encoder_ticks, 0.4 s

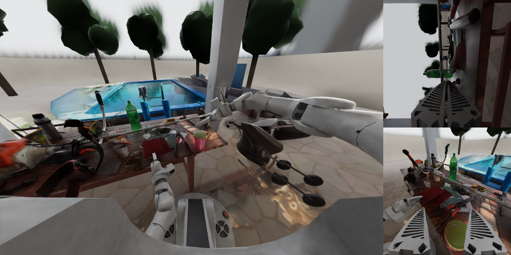R joints -5 -37 -84 -54 56 -14 56, 463 -31 276, 27 79 -54, 94 -33 0, 119. L joints 94 -6 11 -77 83 36 25, 338 297 68, 90 44 -1, -1 0 -100, 2. Base. Camera -239 23 634, 86 0 -50, 0 -100 0
1990,1629,1096,1435,2687,1888,2687,119,3120,1976,2176,1166,2992,2460,2338,2,0,0,2048

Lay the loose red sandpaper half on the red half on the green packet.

1990,1629,1096,1435,2687,1888,2687,120,3006,1946,2202,1308,2949,2509,2386,0,0,0,2048
